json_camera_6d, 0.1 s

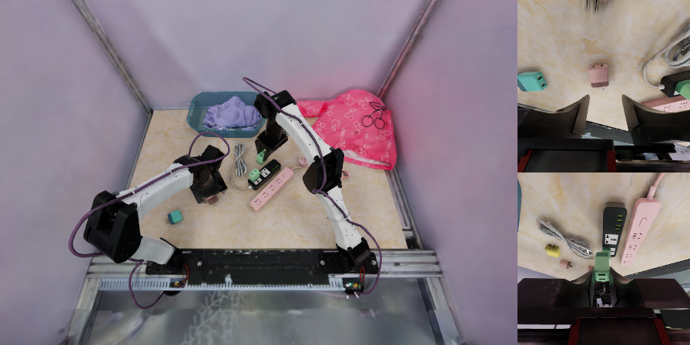R 18 -68 864, -7 49 87, 70 64 -30, 27. L -175 88 863, -7 25 96, 87 -45 18, 65. Camera 856, -3 -49 -87
{"right": {"position": [0.018, -0.068, 0.864], "rotation": [0.707, -0.589, 0.392, 0.703, 0.643, -0.302], "gripper": 0.027}, "left": {"position": [-0.175, 0.088, 0.863], "rotation": [-0.484, -0.854, 0.192, 0.873, -0.454, 0.179], "gripper": 0.065}}

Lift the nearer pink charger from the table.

{"right": {"position": [0.025, -0.055, 0.890], "rotation": [0.738, -0.598, 0.313, 0.675, 0.639, -0.369], "gripper": 0.012}, "left": {"position": [-0.188, 0.085, 0.865], "rotation": [-0.516, -0.848, 0.123, 0.843, -0.477, 0.247], "gripper": 0.066}}
